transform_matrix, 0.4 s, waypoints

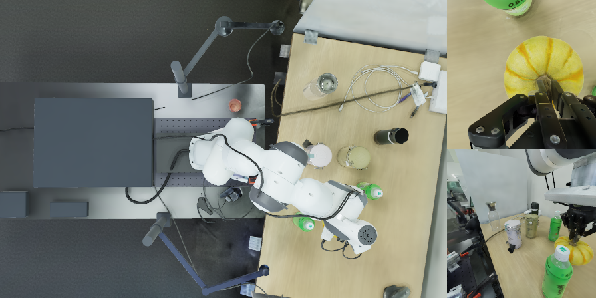R 469 -299 168, 2 -4 -100, 38 93 -3, 14. Camera -67 -12 2013, 3 1 -100, 100 0 3
matrix: -0.926 0.377 0.015 0.469 0.376 0.926 -0.042 -0.299 -0.030 -0.033 -0.999 0.168; gripper: 0.014

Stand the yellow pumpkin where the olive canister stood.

matrix: -0.933 0.360 0.007 0.509 0.360 0.933 -0.014 -0.325 -0.011 -0.011 -1.000 0.120; gripper: 0.000
